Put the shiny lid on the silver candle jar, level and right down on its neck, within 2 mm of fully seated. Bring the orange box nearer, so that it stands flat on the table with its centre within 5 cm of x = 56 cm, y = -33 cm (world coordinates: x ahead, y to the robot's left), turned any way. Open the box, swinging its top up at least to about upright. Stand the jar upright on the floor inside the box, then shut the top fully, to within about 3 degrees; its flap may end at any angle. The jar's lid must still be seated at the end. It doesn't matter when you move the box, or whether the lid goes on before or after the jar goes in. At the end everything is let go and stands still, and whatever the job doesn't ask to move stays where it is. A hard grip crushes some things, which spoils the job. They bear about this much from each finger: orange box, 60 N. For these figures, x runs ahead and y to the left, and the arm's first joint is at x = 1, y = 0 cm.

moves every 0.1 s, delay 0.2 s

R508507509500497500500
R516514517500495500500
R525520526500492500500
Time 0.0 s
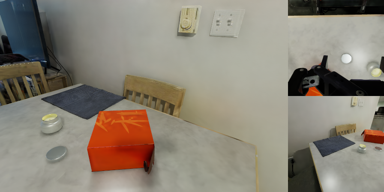C524 R404505311501600497420502560088e340442212

R531525532500490500500
R534527534500489500500
R527519526499492500500
R527517526499492500500
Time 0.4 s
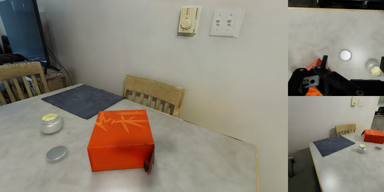C524 R409510317501600499417501555088e343439217

R529515529500491500500
R533517533500490499500
R527512526500492500500
R529514527499491500500
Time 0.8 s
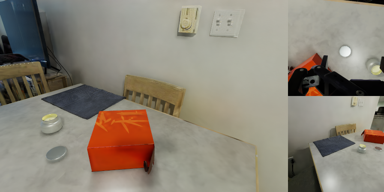C524 R415517324500600498413501549088e350434225

R531516530500491499500
R534518534500490499500
R528514527500492499500
R529516528500491499500
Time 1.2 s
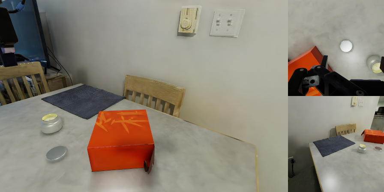C524 R422522331500600499410500543088e356432234

R531516530500490499500
R534518534500489499500
R528514527500492499500
R530516529500492499500
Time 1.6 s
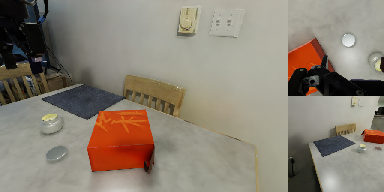C524 R429528338500600499407500536088e363430243

R531517531500491499500
R534519535500490500500
R527514528500492500500
R529516530501492500500
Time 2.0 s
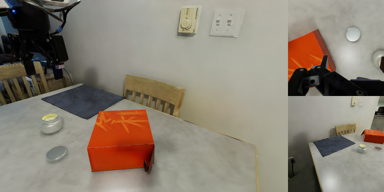C524 R434533344500600499405501530088e368430251

R530518533501491500500
R532520537502490500500
R526515530502493501500
R527517532502492501500
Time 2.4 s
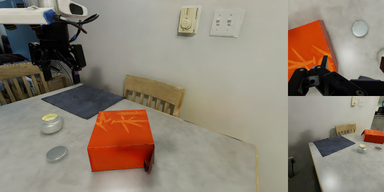C524 R441538351501600498402501522088e374432261

R529517533502492501500
R533519537502490501500
R527515530502493501500
R529517531502493501500
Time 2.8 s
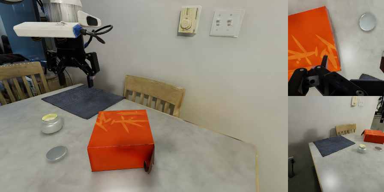C524 R449545359501600498401501514088e380436271

R531518533502492500500
R534520537502490500500
R528515530502493500500
R529517532502493501500
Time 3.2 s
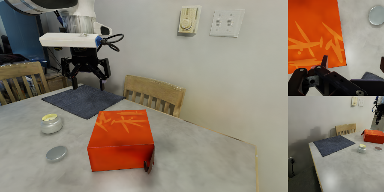C524 R455550366501600498400501506088e386441280

R528516532502492501500
R528515532503492501500
R525514530502493502500
R520510524502495502500
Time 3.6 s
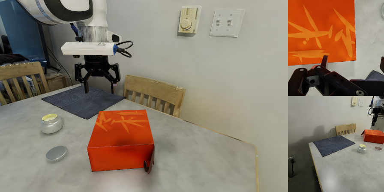C524 R462556373501600498400501499088e391446287

R516508521502495502500
R513505518502496502500
R511503515502496502500
R510502514501496502500
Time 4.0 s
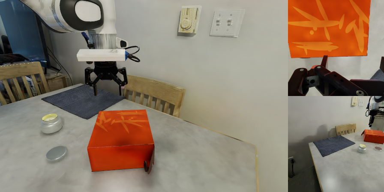C524 R467560379502600499400502494088e395452292

R509502512501497502500
R508501512501497503500
R507502511501497503500
R507501510501497503500
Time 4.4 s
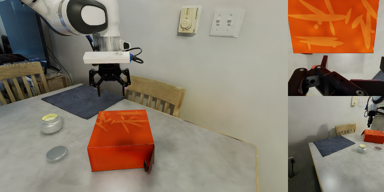C524 R470562382502600499400502492088e397455295

R505499508501498503500
R503498506501498503500
R501497504501498503500
R500496503501499503500
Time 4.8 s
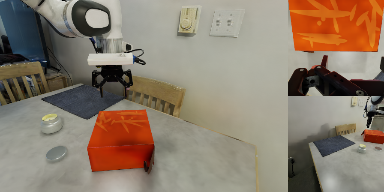C524 R471563383502600499400502490088e399457296

R500496503
R500496503
R501496503
R501498502
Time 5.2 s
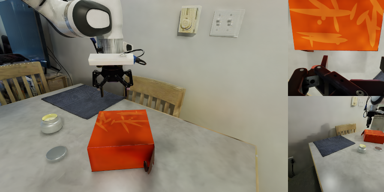C524 R471563384501600500401501490088e399457296

hold
hold
hold
hold
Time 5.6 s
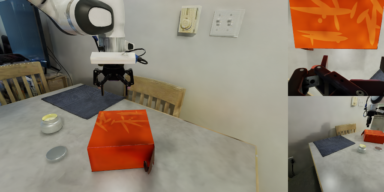C524 R472562385499600500401499489088e400458296

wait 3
R498510507
R497521515
R496534521
R497544525
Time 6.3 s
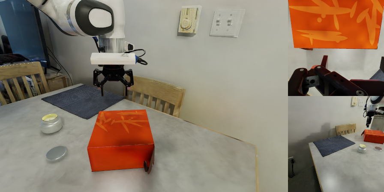C524 R471563385499600500401499489088e400459297

R499546527
R502549521501501497500
R504549514501502497500
R505541508501502497500
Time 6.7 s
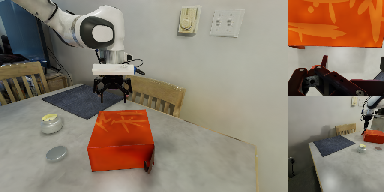C524 R469575390497600499401497487088e402465301

R504529493502499497500
R503517481502497497500
R499507466502491497500
R494501454502485498500
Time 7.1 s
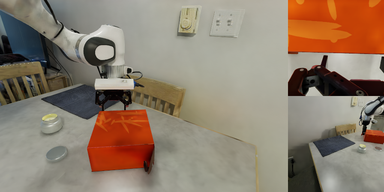C524 R469587390498600498401497487088e404471304

R491496454501485498500
R487492449501483498500
R486491446501480497500
R486491451501482497500
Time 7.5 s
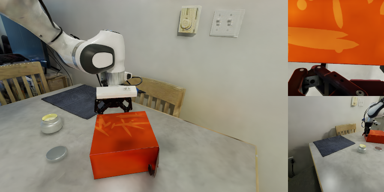C524 R470590382497600499403497476088e405467301

R488492447501481497500
R490492445501479497500
R492493451501481497500
R495493448501480497500
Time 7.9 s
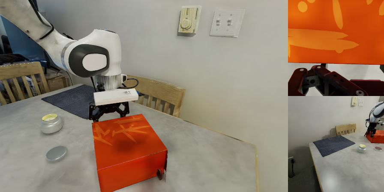C524 R468590370497600499409497459088e404460295

R497493447501479497500
R497494453501482496500
R500494451501481496500
R502494450501480496500
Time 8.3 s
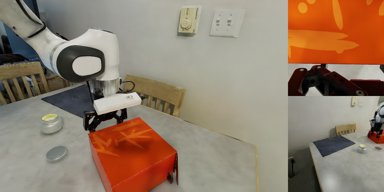C524 R468590357497600499418497443088e404455288

R502494455501481497500
R506494453502481497500
R509494452502480497500
R508494460501483496500
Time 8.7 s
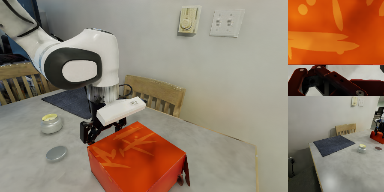C524 R470590346497600499428497431088e405451283

R509494461501484496500
R508494464501484496500
R505494473501488497500
R496485484501492497500
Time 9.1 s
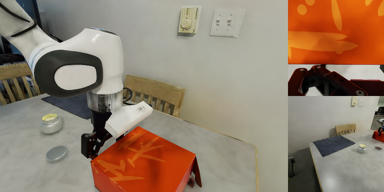C524 R475589334497600499441497419088e406449277

R487475496501495496500
R481469503501497496500
R477465504500497497500
R480473499
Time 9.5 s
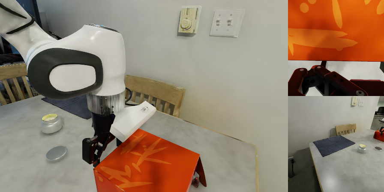C524 R476587331497600500447499415088e405447275

R484482494
R488491491
R490496491
R492497492
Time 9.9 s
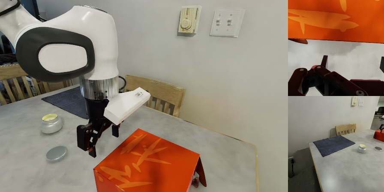C524 R473580334499600501450500414088e401444273

R496497495
R499497498
R501498500
R502500501
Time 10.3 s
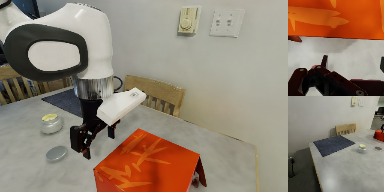C524 R470579331499600500449499414088e399443272

R503501501
R503502501
R503502501
R503502502
R502502502
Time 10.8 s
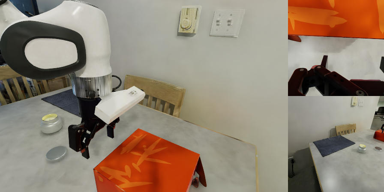C524 R470579331499600499449499414088e398442271

R502502502
R501502502
R501502501
R501503501
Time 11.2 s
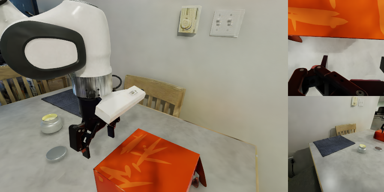C524 R470579331500600500449500414088e398442271

R501502501
R501502501
hold
hold
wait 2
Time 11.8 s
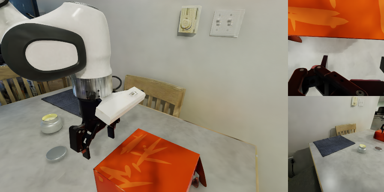C524 R470579331500600500449500414088e398442272

hold
R503499503501504497500
R505499505502507493500
R506499507503513489500
R505500507503516485500
R503500507504519484500
R502499506505520483500
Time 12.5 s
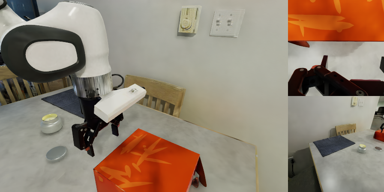C524 R474579334508600502443506418088e398442272

R501497506505520483500
R502496505505521483500
R503496506506521483500
R504497507506521483500
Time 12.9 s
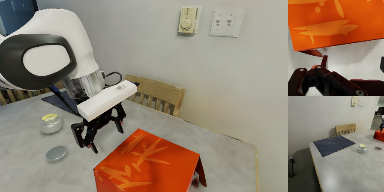C524 R476579337527596502431521430088e395442276

R505498507506521483500
R506500508506521483500
R509499509507522482500
R512499511506522482500
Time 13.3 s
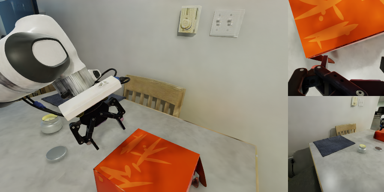C524 R478578339544590500424537446088e390443281

R514499510506522481500
R516498509504522480500
R517497509504522480500
R518496509504522479500
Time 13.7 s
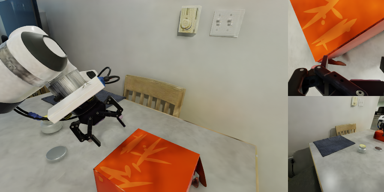C524 R478577342556583496423551462088e386445288

R518496508504522479500
R518496507504522479500
R518496507503522479500
R517496507503522479500
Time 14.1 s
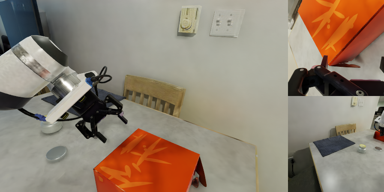C524 R482577345570570486429568483088e380450297

R516497507504523479500
R514498507504522480500
R511500504503517485500
R509501503502516487500
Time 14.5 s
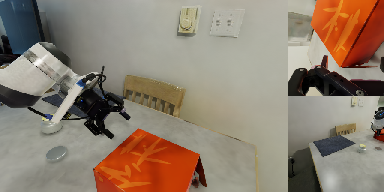C524 R485575348578556474442581499088e376456305

R509500501502516487500
R508499501502516488500
R507500502502517487500
R505501502503518487500
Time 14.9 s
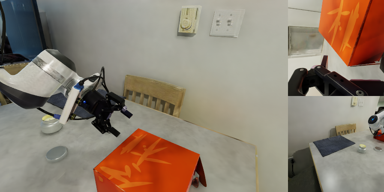C524 R488575350581547466452587508088e374463311

R504502501502515489500
R502503499501511493500
R500503497500507496500
R499502494500506498500
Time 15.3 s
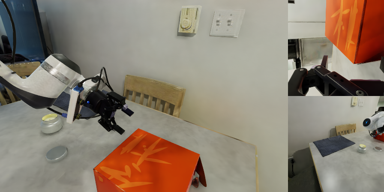C524 R490574352582539457465592517088e373470316

R498501493499505500500
R497500492499505500500
R497501494499504501500
R498502496
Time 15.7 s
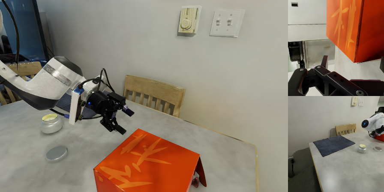C524 R490574353582536455469593518088e373473318

R500502498
R501501499
hold
hold
